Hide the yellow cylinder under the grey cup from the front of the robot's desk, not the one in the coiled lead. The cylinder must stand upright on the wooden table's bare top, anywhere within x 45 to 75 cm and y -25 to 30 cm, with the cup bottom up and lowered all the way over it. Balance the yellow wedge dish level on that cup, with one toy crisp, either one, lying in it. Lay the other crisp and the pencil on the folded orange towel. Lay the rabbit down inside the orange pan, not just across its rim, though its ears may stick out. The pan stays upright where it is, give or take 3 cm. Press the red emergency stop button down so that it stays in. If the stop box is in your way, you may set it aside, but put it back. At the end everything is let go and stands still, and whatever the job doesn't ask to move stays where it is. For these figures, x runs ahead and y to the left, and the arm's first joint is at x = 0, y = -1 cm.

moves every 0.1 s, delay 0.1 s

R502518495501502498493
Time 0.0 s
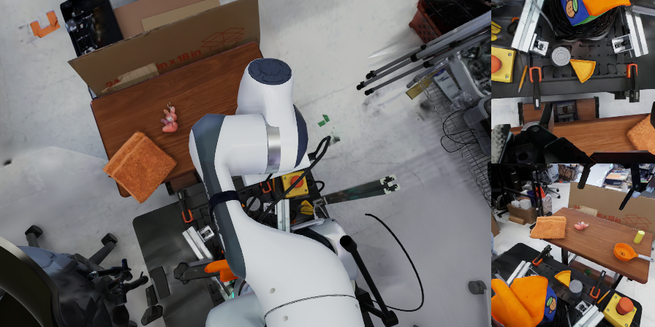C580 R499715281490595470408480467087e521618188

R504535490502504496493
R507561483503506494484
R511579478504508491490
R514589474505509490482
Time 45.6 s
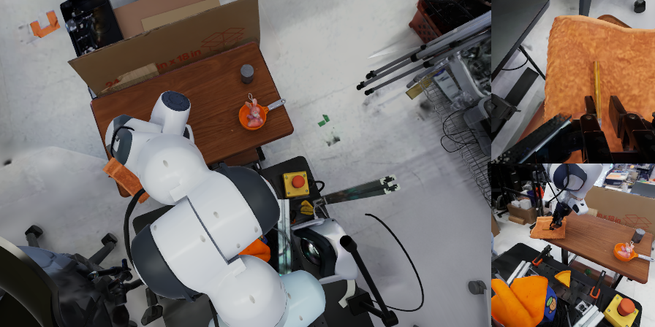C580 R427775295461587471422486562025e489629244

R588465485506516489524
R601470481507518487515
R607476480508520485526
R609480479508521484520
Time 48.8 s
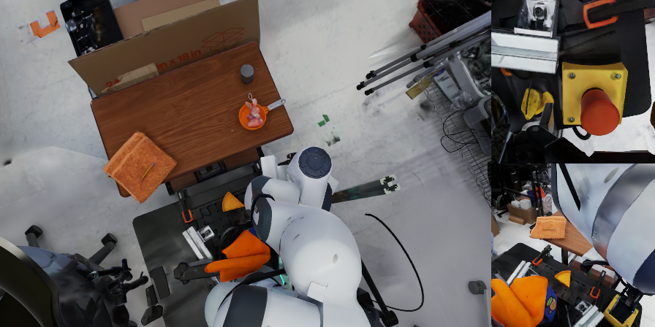C580 R536774283502600501486500599088e517617217

R500539499498503501500
R500530501
R501523503
R501514504
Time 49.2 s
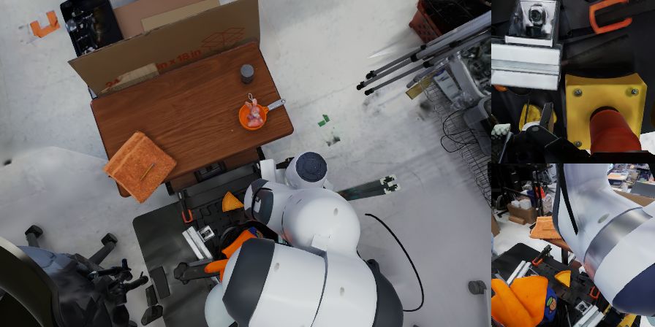C580 R535783281502600499488501599088e519620229

R501507504
R501503503
R501500503
R500500502
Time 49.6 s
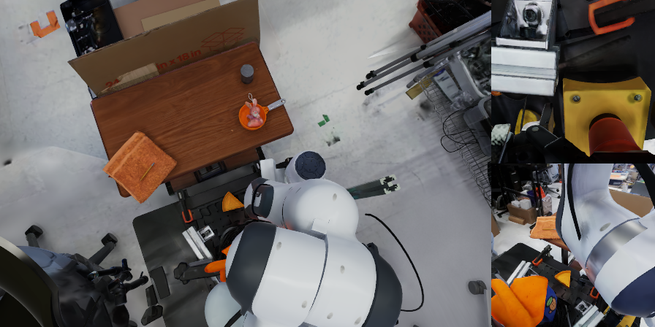C580 R536785282502600499488501599088e520621233

hold
hold
hold
R499500501500499500460
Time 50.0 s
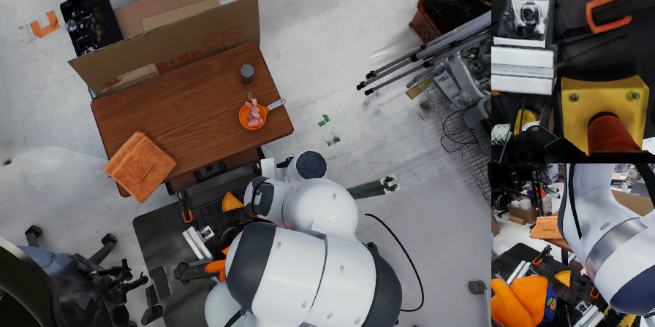C580 R536785282501600499489501599088e520621233

R499500500500499500460
R499500500500499500460
R500500500500500500460
R501500499500500500460
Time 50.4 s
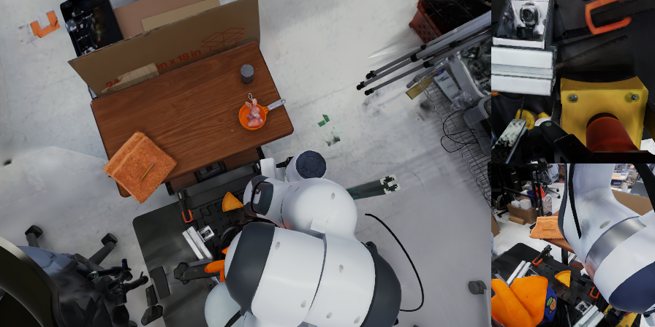C580 R536785282501600499488501599073e519621233

R501500499500500500460
R501500499500500500460
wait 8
R500493500
R500486501
R498485510500499500490
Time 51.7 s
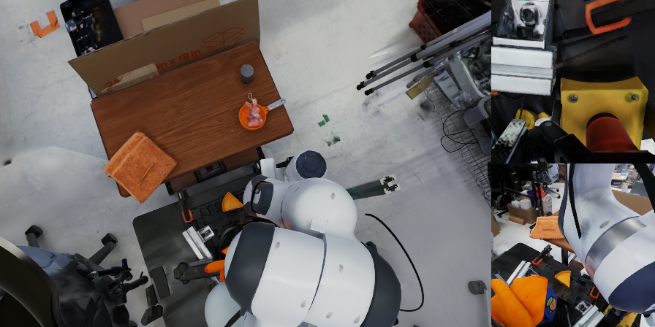C580 R536785282501600499488501599073e519621233

R495484519500498500490
R492485527500496500490
R490488532500496500490
R490491532499496500490
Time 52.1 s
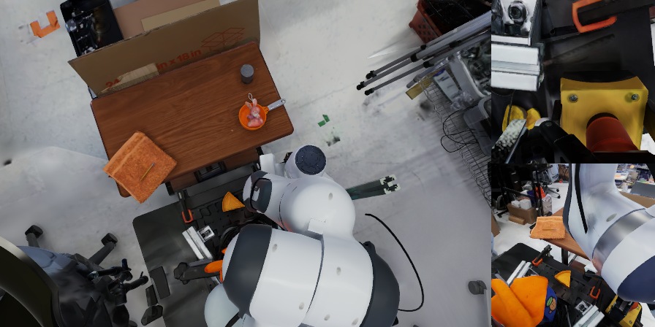C580 R535782288502600500485500599073e518621233

R489494530499497501490
R491499522
R493503514
R495506507
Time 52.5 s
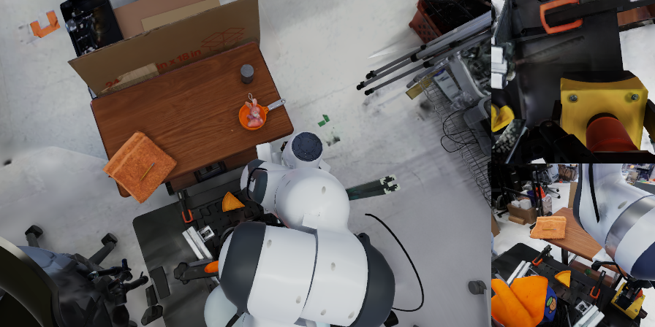C580 R533782294502600501483499599073e518622235

R496506504
R496506505
R496505506
R496503507
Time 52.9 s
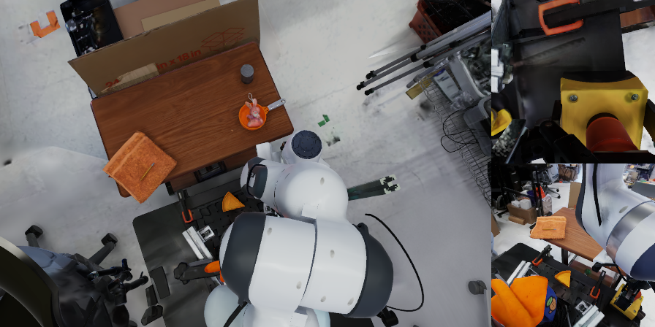C580 R533784294501600499483501598073e518623237

R496501507
R496500506
R496500506
R496500506
R496500505
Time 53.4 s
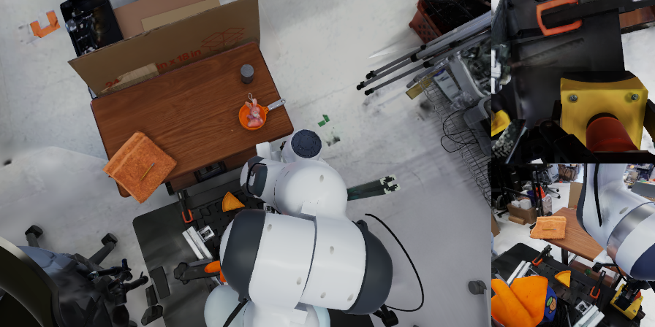C580 R533785295501600499482501598073e518623238

R498500504
hold
hold
hold
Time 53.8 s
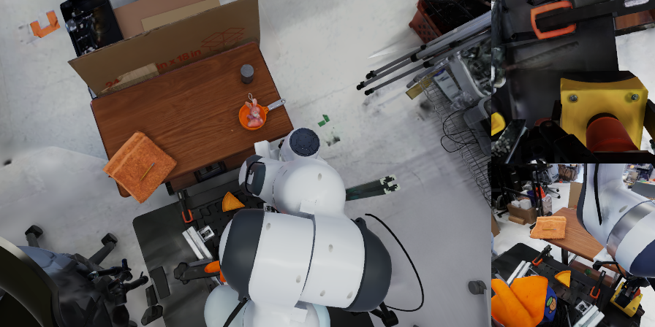C580 R532785296501600499482501598073e518623239

hold
R501500500500501500515
R501500500500500500515
R501500500500500500515
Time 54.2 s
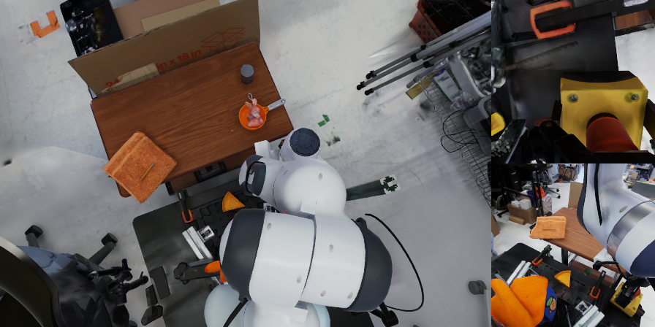C580 R532785296501600500482501598079e518623239

R500500499500500500510
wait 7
R500484499
R500468499
R500452498
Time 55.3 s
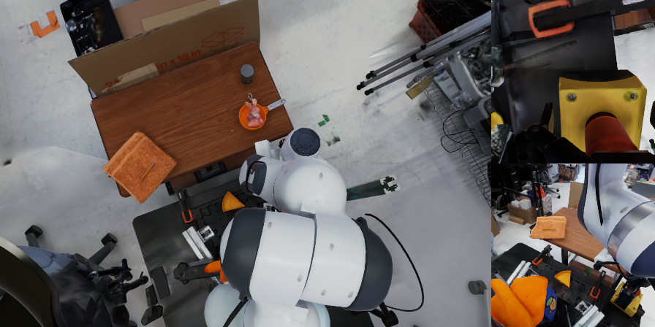C580 R532784296501600500482500598088e518622236

R500439496
R503434483498508496484
R506434470497517493484
R513451445494534487460
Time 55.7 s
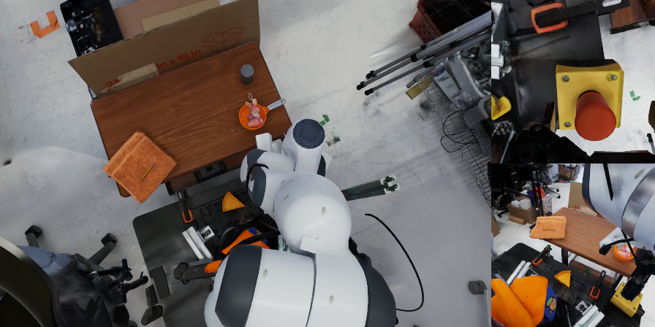C580 R533769296503600498488502599076e515618222

R519468425491547483461
R522503418489551482460
R522532419488551482461
R518545436489541486470
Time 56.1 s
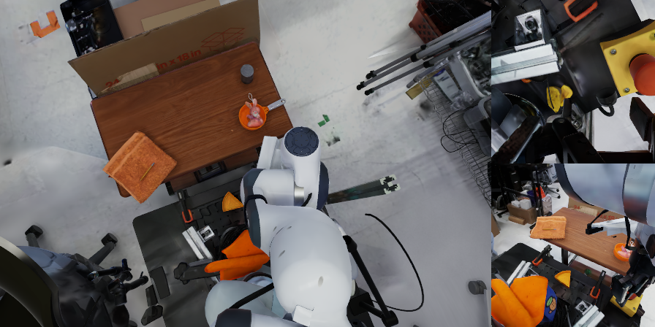C580 R538766277514598485535509593048e513616210

R513549453490532490479
R508535476494519495488
R505523492497510497500
R504511501499504498500
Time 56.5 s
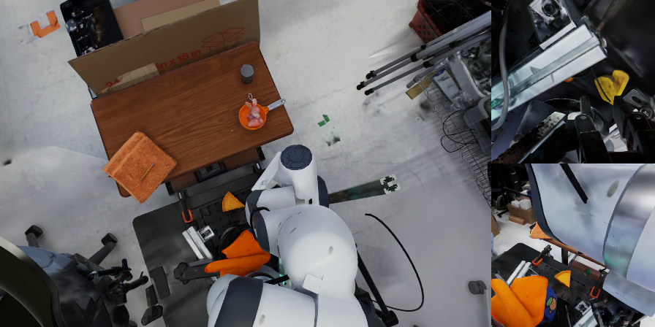C580 R540777264516595473558513580026e515617217

R505503505
R505500505
R505500504
R504500503
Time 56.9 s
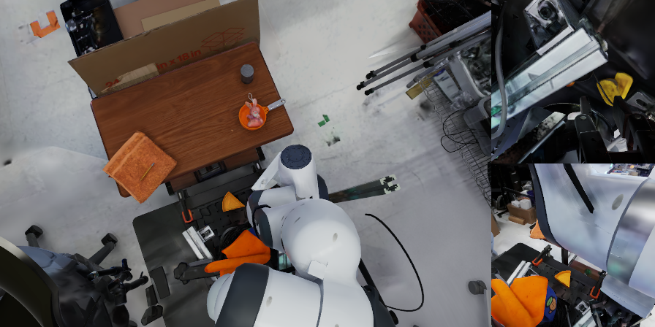C580 R541778264516595473560512579026e517617220

R503501501
R501501501
hold
hold
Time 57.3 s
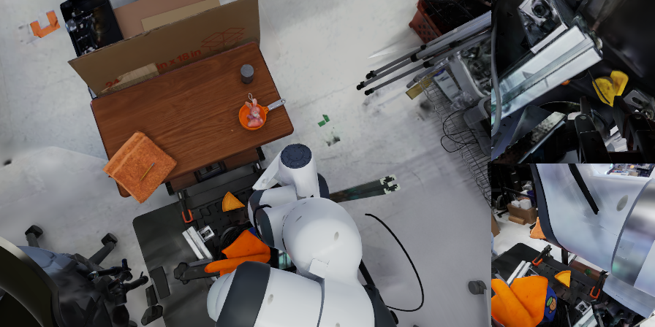C580 R541778265517595473560512579026e517617220

hold
hold
hold
R503508500501499502500
R505516500502498503500
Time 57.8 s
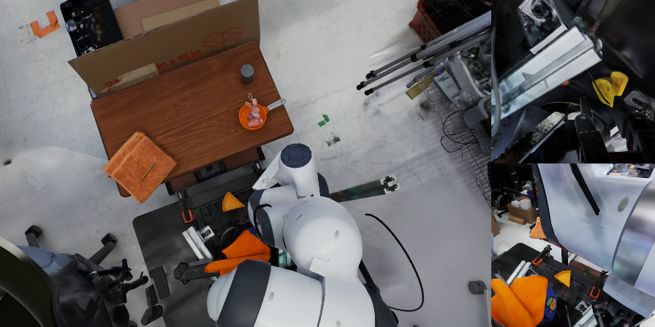C580 R541778265517595473559512580026e518618222

R507522499502498503500
R509526497501499503500
R509526495
R509525496
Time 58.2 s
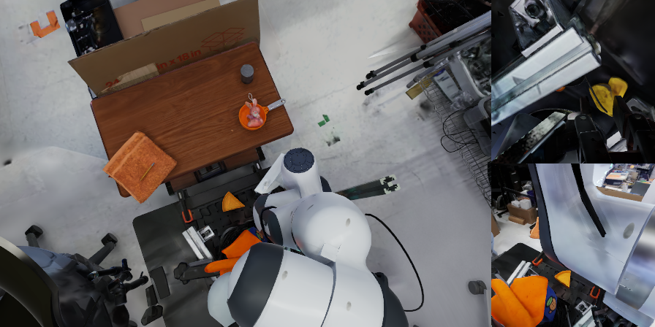C580 R543784265516596476557511581026e521619226

R507518497
R505511499
R504506500
R504502500
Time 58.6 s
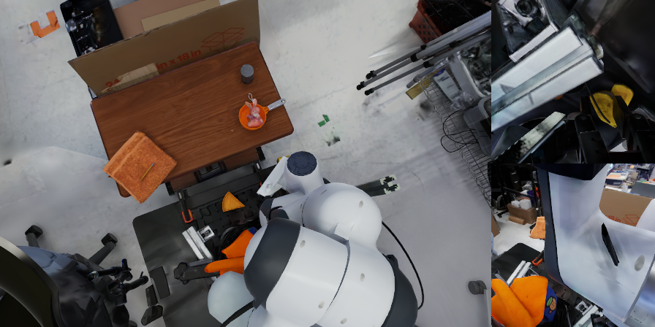C580 R544788264515596475557513581026e525622232

R504500500
R503500499
R502500499
R501500500
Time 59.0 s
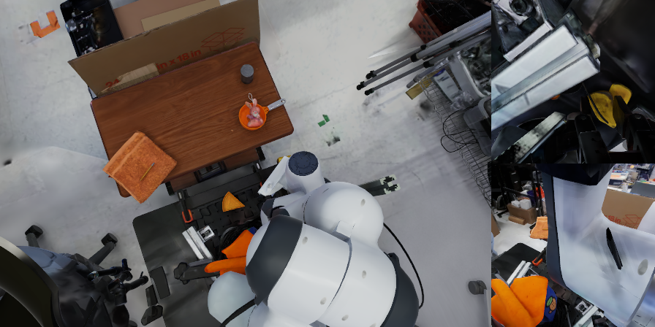C580 R545788264515596475558512581026e526622232

hold
hold
R498500500
hold
hold
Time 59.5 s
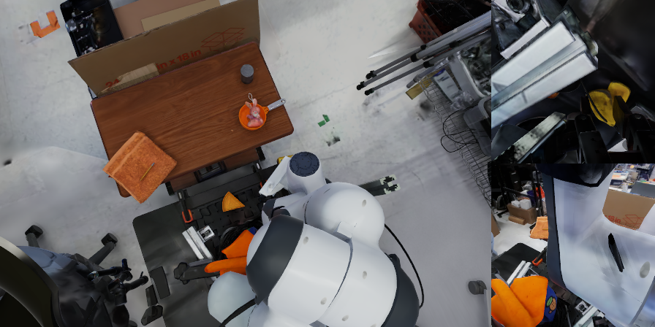C580 R545788264515596475558512581026e526622232

hold
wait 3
R500502499
R499505499
R499508499
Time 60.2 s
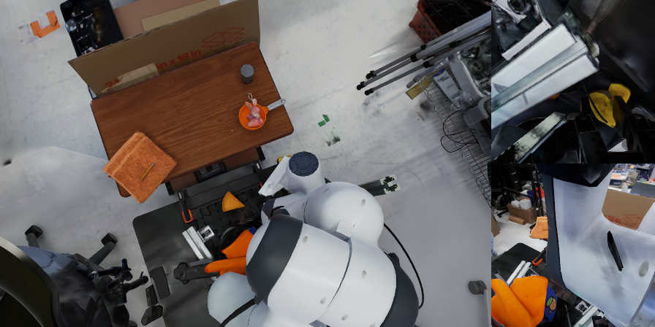C580 R545789264515596475557512581026e526622233

R500510500
R500509501
R501509502
R501510503
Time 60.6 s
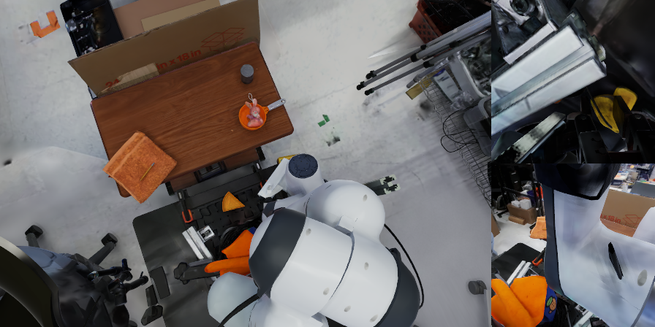C580 R544790263514596476557512581026e527623234

R501510502
R500500500
R500500500500500500500
hold
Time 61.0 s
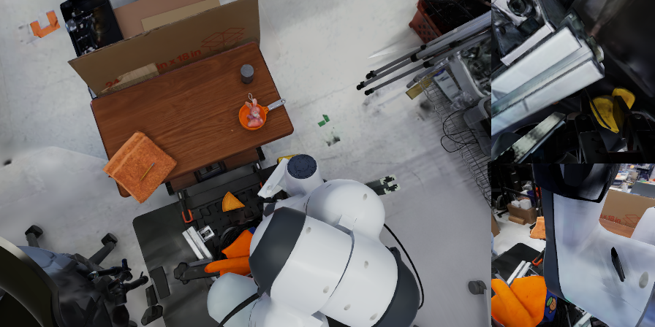C580 R545791264515596476557511581026e527623235

hold
R501498501
R502497502
R502497502
R502497502
R502497502
R502497502
R501497502
R501497501
R501497501
R501497500
R500497500
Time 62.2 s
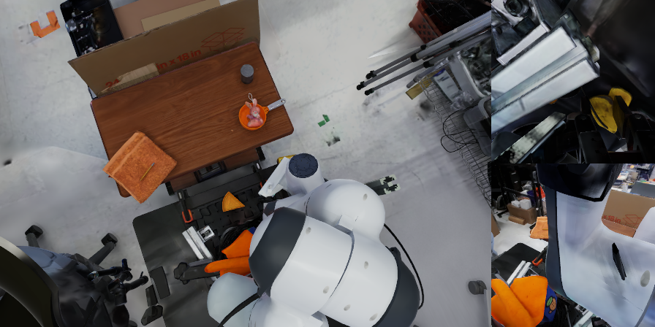C580 R545790264515596476557511581026e526623235

R500498499
R500498498
R500499497
R500499497
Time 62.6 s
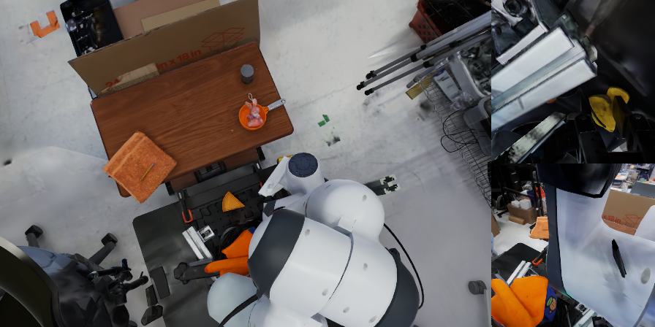C580 R545790264515596476557511582026e526623234

R500500498
hold
hold
hold
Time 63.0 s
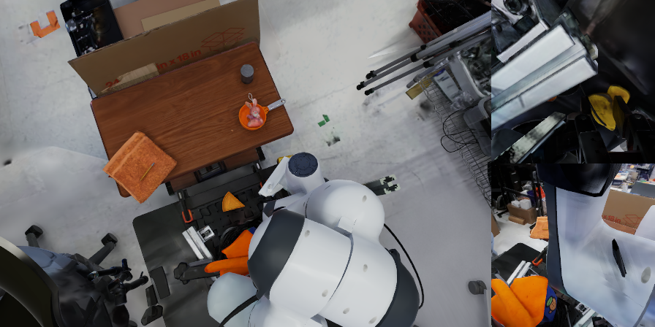C580 R545790264515596476557511581026e526623234

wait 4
R500502500
R500504500
R500506501
R500508501
R500511501
R500513501
R500513501
R501512502
R501511504
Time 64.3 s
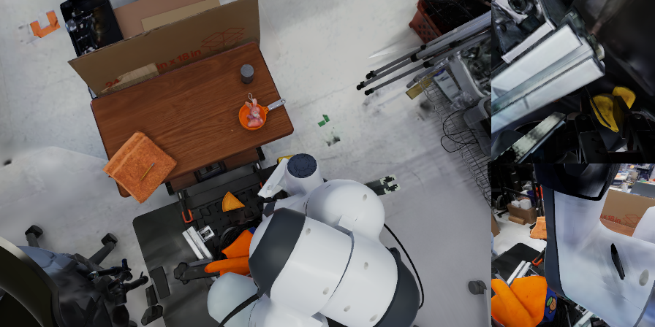C580 R545790263515596475557512581026e526623234

R501510504
R501510504
R501510504
R501510504
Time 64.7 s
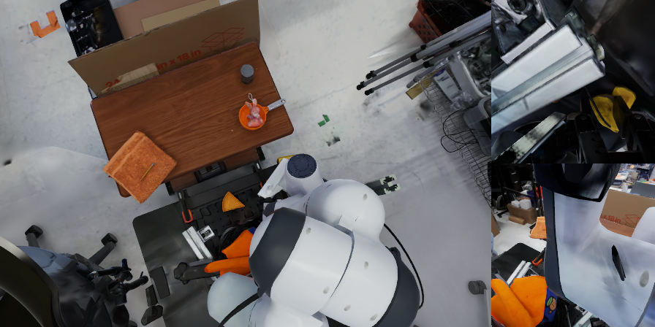C580 R545791263515596476557512581026e527624235

R501508503
R500505503
R500501503
R499500502
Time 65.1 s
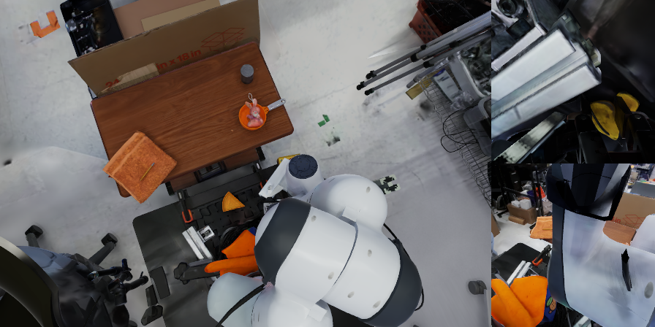C580 R545793264515596476557512581026e528625238

R500500500
hold
hold
hold
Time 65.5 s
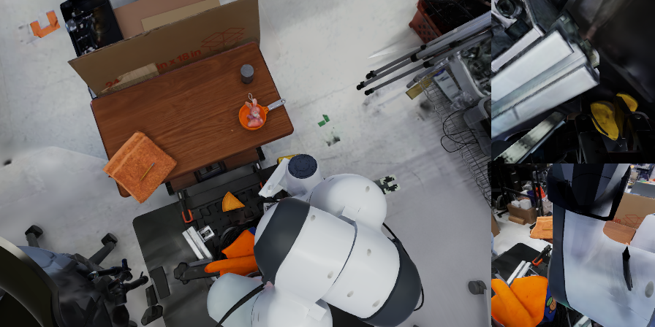C580 R545793264515596476557511581026e528625238

R500500500500500500474
R500500500500500500474
R500500500500500500477
R499500499500500500479
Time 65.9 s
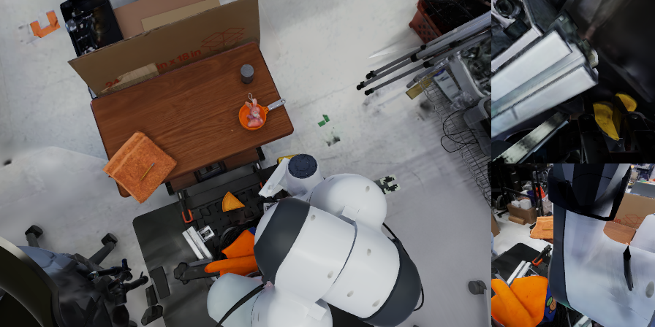C580 R545793264515596476557511581022e528625238

R499500499500500500479
R499500499500500500479
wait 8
R497488496
R494477493
R490465491
R487454488
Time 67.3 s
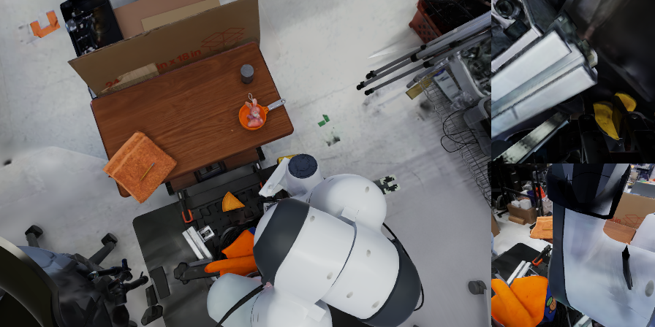C580 R545792264514596476558511581022e526623235

R479446488497498500490
R472441488495496501490
R451440495492493502490
R433440502489491503490
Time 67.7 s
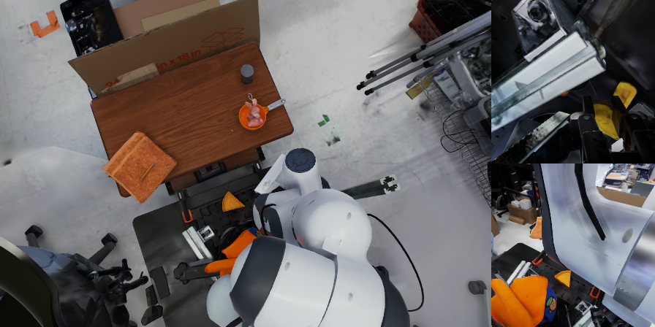C580 R539780265514595473557515581021e518619224

R417450508492486503490
R410460513496481503490
R407472514499478502490
R408479514500478502490
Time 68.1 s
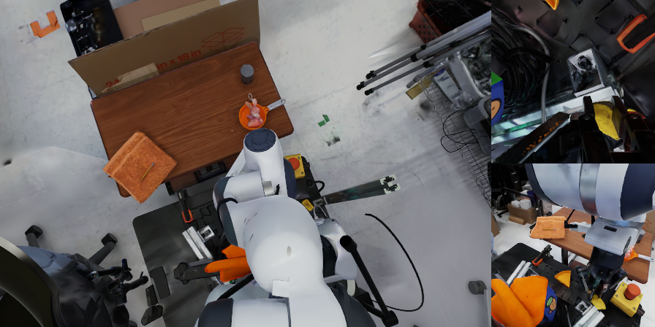C580 R514769271518594472543519588021e509616214

R409484514500479501490
R409486516500480501490
R408489517499480501490
R407492518498481501490
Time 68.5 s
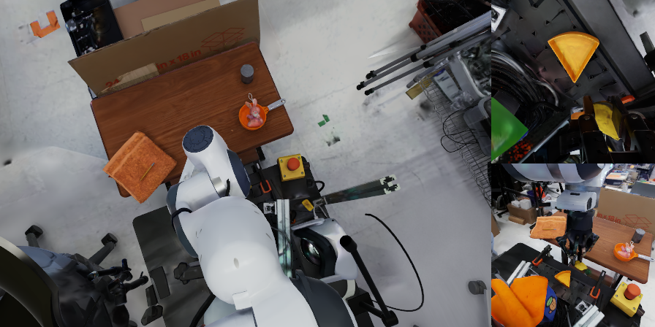C580 R483765279523596483517513598021e503617216

R407494518498481500490
R407495519498481499490
R409495521498480498490
R409496522499480498490
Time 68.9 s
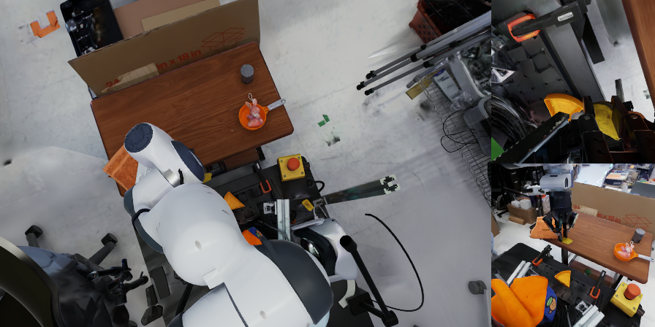C580 R458764285524596489499511599021e498619225

R409500523499480498490
R409503524499480498490
R415514522498484497490
R420524521497487497490
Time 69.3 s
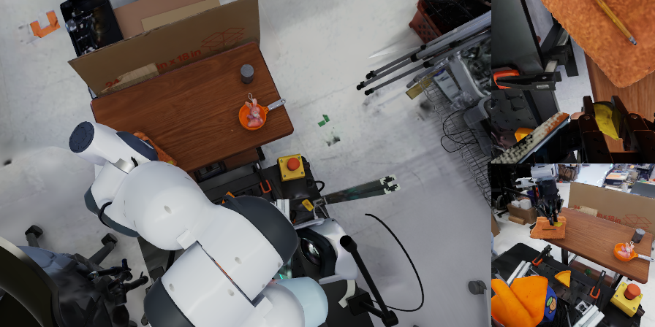C580 R428766293526597498477508597021e488628240

R440531516497492497490
R458535512497495497490
R478533508497498497490
R490529506498499497490
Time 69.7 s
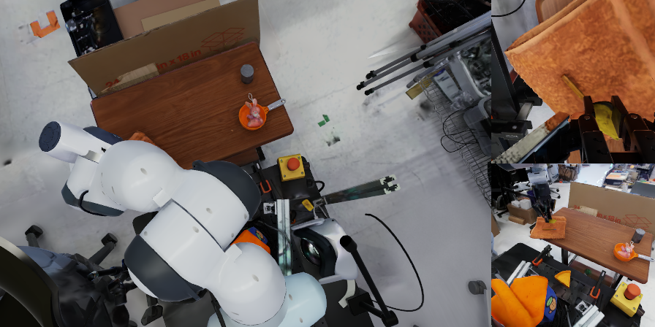C580 R415777296527596498472510595021e480637250

R495514504
R496502502
R496493501
R498492499
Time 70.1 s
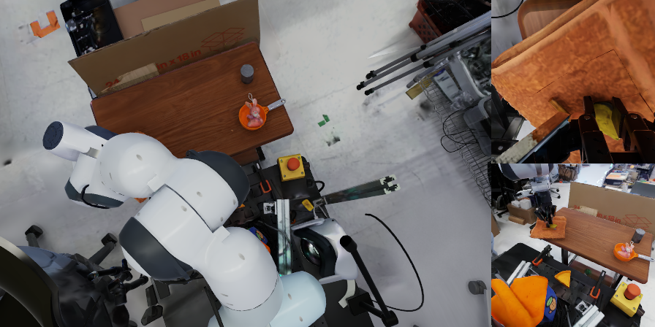C580 R414783297528596497472511595021e477642254

R499492498
R500492498
R501493498
R502493498
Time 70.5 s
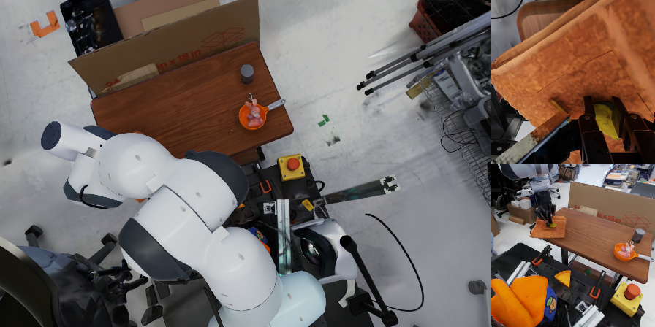C580 R414782297528596497472511595021e476642254

R502494498
R502495498
R502495498
R501496498
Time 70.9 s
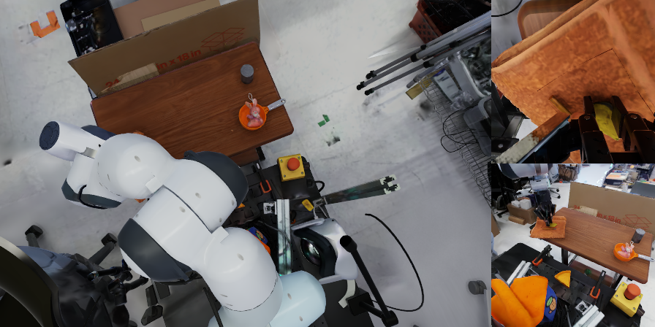C580 R414781298529596497472511595021e476642254

R501497497
R501498497
R501500496
R501500496
